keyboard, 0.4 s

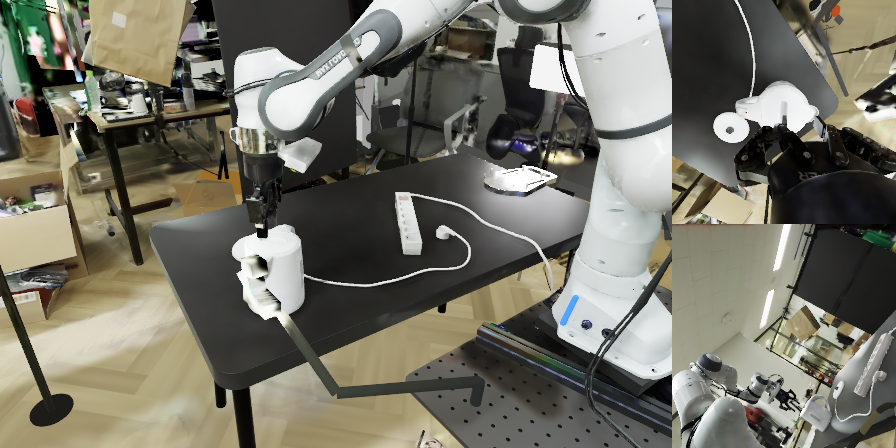R -141 469 842, -1 100 -5, -20 -5 -98, 53. Camera 680, 0 48 88, 100 0 0

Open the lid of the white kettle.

> f18 w2 e1 x1
